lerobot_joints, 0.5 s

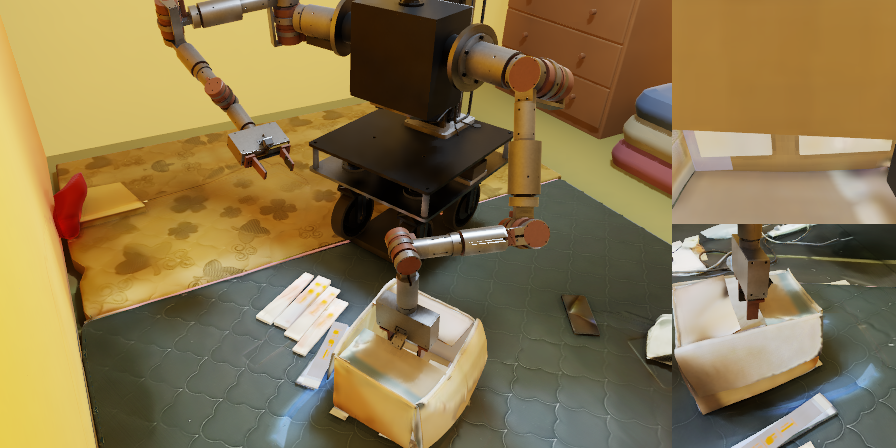R joints -8 53 -12 -101 26 3 56, 441 -51 488, 23 92 -32, 97 -25 0, 72. L joints -111 -66 122 -83 -37 94 -43, 478 419 182, -12 -1 -99, 9 -100 0, 72. Camera 1320 938 1210, -62 -55 -56, -66 75 0
{"right_j1.pos": -7.7, "right_j2.pos": 53.5, "right_j3.pos": -12.3, "right_j4.pos": -100.8, "right_j5.pos": 25.7, "right_j6.pos": 2.8, "right_j7.pos": 55.8, "right_grip.pos": 100, "left_j1.pos": -111.2, "left_j2.pos": -66.4, "left_j3.pos": 122.2, "left_j4.pos": -82.7, "left_j5.pos": -36.9, "left_j6.pos": 94.0, "left_j7.pos": -43.3, "left_grip.pos": 100}

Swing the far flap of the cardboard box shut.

{"right_j1.pos": -7.7, "right_j2.pos": 53.5, "right_j3.pos": -12.3, "right_j4.pos": -100.8, "right_j5.pos": 25.7, "right_j6.pos": 2.8, "right_j7.pos": 55.8, "right_grip.pos": 100, "left_j1.pos": -114.3, "left_j2.pos": -67.2, "left_j3.pos": 121.7, "left_j4.pos": -76.9, "left_j5.pos": -36.5, "left_j6.pos": 91.5, "left_j7.pos": -42.0, "left_grip.pos": 100}
